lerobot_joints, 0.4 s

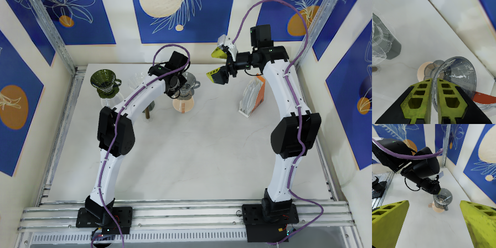R joints 8 113 118 -52 -59 -42, 452 -96 328, 23 90 -38, 97 -24 0, 92. L joints -32 130 124 -52 -15 -65, 504 42 157, 56 -6 -82, 50 -77 40, 5. Camera -170 3 967, 51 -1 -86, -2 -100 -1
{"right_j1.pos": 8.1, "right_j2.pos": 113.3, "right_j3.pos": 118.0, "right_j4.pos": -51.6, "right_j5.pos": -59.5, "right_j6.pos": -42.3, "right_grip.pos": 99, "left_j1.pos": -31.7, "left_j2.pos": 130.4, "left_j3.pos": 124.0, "left_j4.pos": -51.9, "left_j5.pos": -14.7, "left_j6.pos": -65.3, "left_grip.pos": 6}

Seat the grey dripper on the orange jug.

{"right_j1.pos": 8.1, "right_j2.pos": 113.3, "right_j3.pos": 118.0, "right_j4.pos": -51.6, "right_j5.pos": -59.5, "right_j6.pos": -42.3, "right_grip.pos": 100, "left_j1.pos": -31.7, "left_j2.pos": 129.7, "left_j3.pos": 123.2, "left_j4.pos": -52.9, "left_j5.pos": -14.3, "left_j6.pos": -64.7, "left_grip.pos": 0}
